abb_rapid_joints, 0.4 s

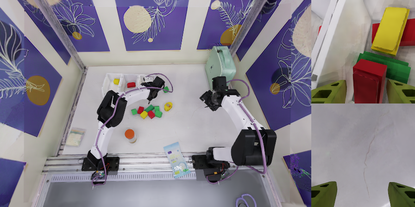R joints -1 78 57 -45 0 45, 317 -314 124, 41 -1 -91, -66 -69 -29, 50. L joints -39 129 98 -35 -42 -31, 466 73 58, 65 34 -69, 15 -94 -32, 39. Camera -112 -8 853, 51 0 -86, -2 -100 -1
T_ROB_R: MoveAbsJ [-1.2,77.6,57.3,-44.8,-0.3,45.3], vmax, fine, tool0;
T_ROB_R: g_MoveTo 50.4;
T_ROB_L: MoveAbsJ [-39.2,129.3,97.8,-35.0,-41.6,-31.4], vmax, fine, tool0;
T_ROB_L: g_MoveTo 38.9;

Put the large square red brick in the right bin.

T_ROB_L: MoveAbsJ [-39.0,126.9,103.2,-43.3,-40.9,-31.1], vmax, fine, tool0;
T_ROB_L: g_MoveTo 37.9;
